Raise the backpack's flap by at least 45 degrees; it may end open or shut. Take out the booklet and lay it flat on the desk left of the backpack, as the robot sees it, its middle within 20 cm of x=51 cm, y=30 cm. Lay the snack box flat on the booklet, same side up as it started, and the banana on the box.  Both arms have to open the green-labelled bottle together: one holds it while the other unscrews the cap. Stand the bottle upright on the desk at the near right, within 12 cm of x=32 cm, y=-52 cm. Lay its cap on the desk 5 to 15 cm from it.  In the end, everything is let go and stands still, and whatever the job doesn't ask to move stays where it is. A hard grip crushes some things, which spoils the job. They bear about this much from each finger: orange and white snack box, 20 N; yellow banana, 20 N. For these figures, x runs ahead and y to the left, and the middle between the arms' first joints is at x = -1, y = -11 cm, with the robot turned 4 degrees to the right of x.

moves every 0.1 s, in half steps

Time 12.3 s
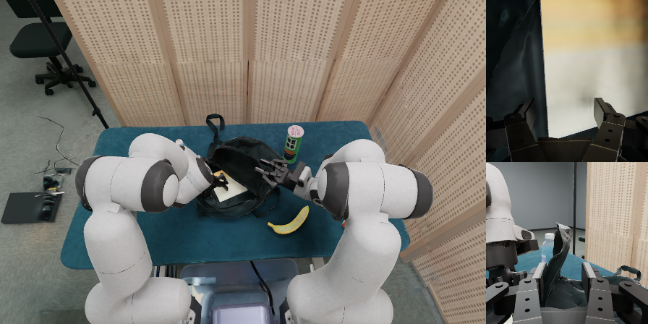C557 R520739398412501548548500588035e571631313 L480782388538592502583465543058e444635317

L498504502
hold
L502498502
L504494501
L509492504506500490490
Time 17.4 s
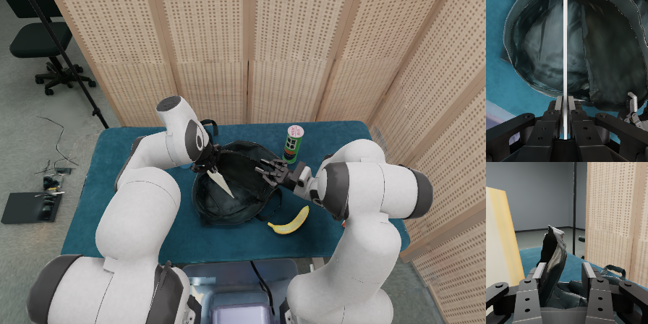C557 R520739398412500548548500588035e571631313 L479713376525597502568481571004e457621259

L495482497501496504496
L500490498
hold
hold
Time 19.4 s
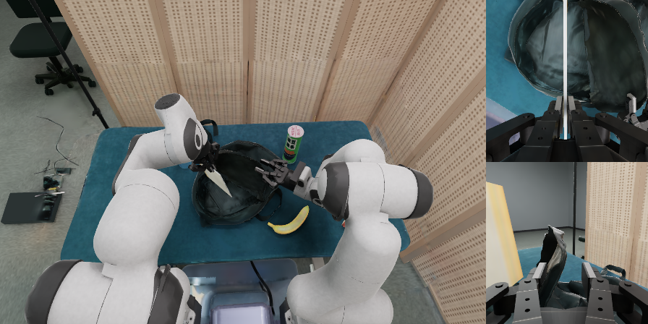C557 R520739398412500548548499588035e571631313 L478711375525597502567481572004e457622256

R492492483512498491500 L401478452509512494496
R478482458526494480500 L361488438514520489496
R467474434538492469500 L339498429519526484496
R452472404552490458500 L331508429520530481496
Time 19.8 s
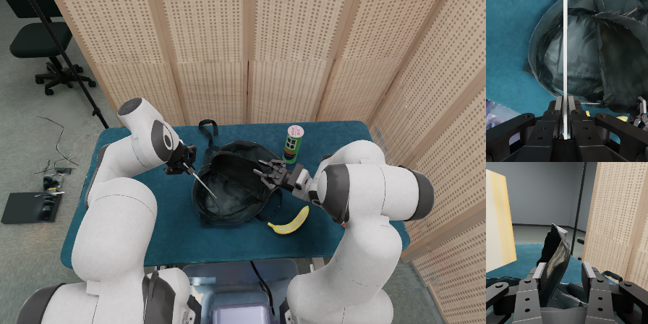C557 R517738394411502547545482587035e570630310 L457709370531595505571474565004e455622251

R444474383561488452500 L332514435520532479496
R439486372569486452500 L333522441520534477496
R441496372572486453500 L337528448520534477496
R445516379575488459500 L345548454517536476496
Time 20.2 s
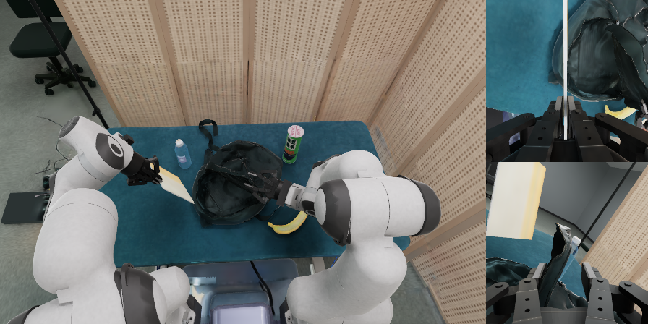C557 R507737378409507541530444577035e566625300 L430712362542590509576460551004e450622251

R447532389578488462500 L352568459517536474496
R451552400578486464500 L378602466514536472496
R453564410578484464500 L398626475512536473496
R459576427574484465500 L431642486510530473496
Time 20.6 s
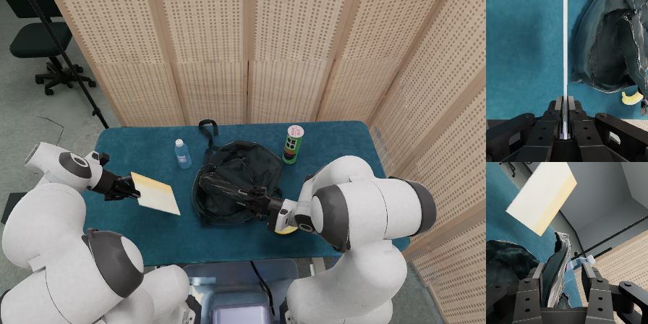C557 R500744363407511536509413549035e564625299 L412727354554584507577447535004e440620263

R464584440571482468500 L455650500510524473496
R472588455561484472500 L463644508514514472496
R477590468554486474500 L461636511516508470496
R487584478544488478500 L444620506517502467496
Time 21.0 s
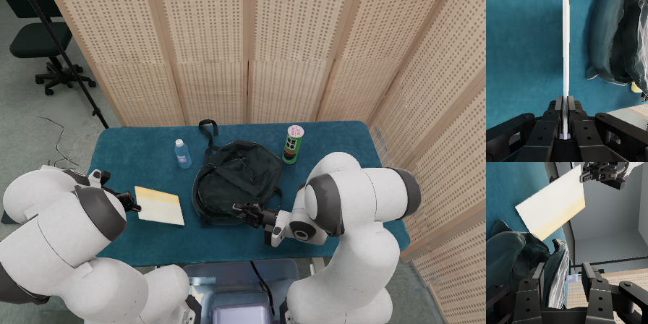C557 R497755355406515532491402519035e563629308 L407748352565576504572436527004e428622283

R496580482538490479500 L431608501519500467496
R527558482526492486500 L431608501516498470496
R557540479514496491500 L437612504512498473495
R561522480505498497500 L446612508509498477495
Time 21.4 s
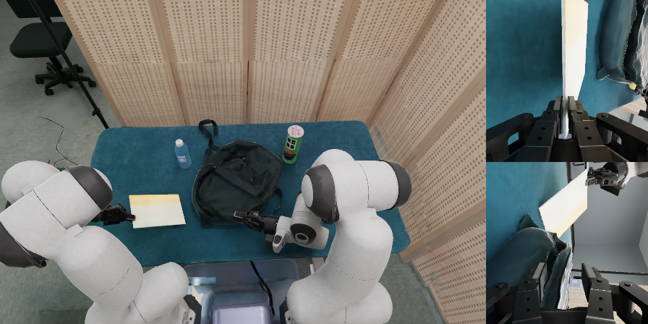C557 R500763353407518531483402506035e563633315 L397762348575566509563426523006e415630298

R558510483 L455608510510498479494
R538502486 L464600514509498484494
R519498485 L473592516509498486493
R507496486 L480574519508498490493
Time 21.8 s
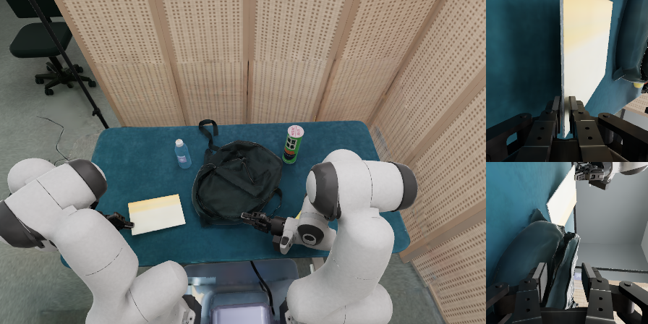C557 R505764352407519532482402506035e566633316 L393775347579561509558422522008e405639309

R501496487 L486558520509496494492
R501496487 L491536523507496496491
R504498489 L493520522507494496491
R505500493 L493504522508494498514
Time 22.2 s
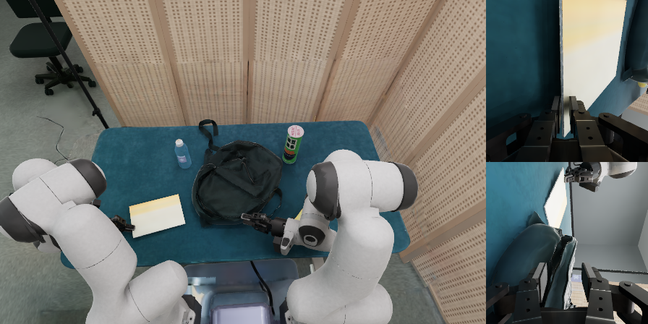C557 R506763351407518531483402506035e566633316 L392782347580559508557421521009e402644313

R501502496 L490494521508494498508
L481488516508494498508
L470484513508494498505
L456468504507494496500
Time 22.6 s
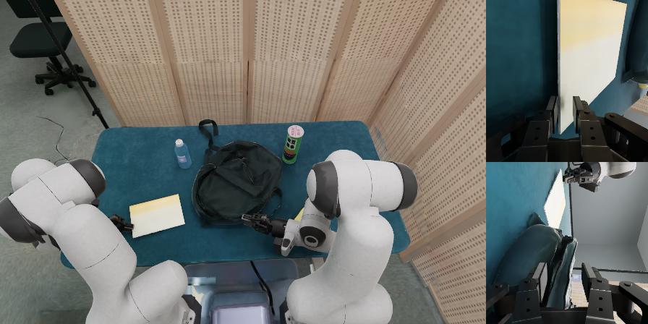C557 R506763350407517531484401506035e566633316 L390781347579560509557421521017e401644312

L448452497507496496500
L444434490505496495500
L444420490505496495500
L457424493505496497500
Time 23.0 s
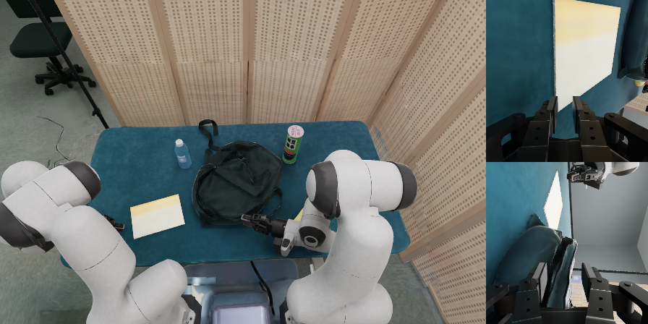C557 R505763350406517531484401506035e566633316 L381775345580560510557420521017e400644310

L471434498505496497500
R501500504 L486452503505498497500
R501500504 L499466504
L503476505
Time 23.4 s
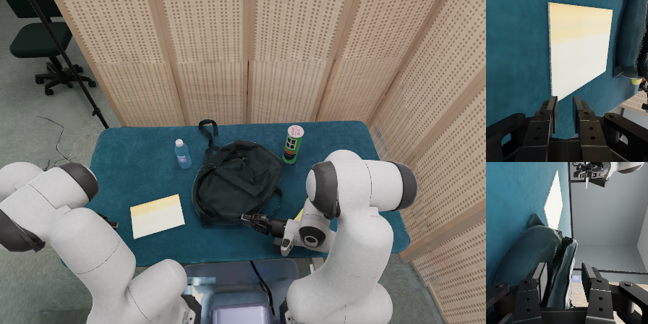C557 R506763350406517531484401506035e566633316 L378771344579560510557421520017e400642308

L503478505
L503480505
L503480505
L501480506
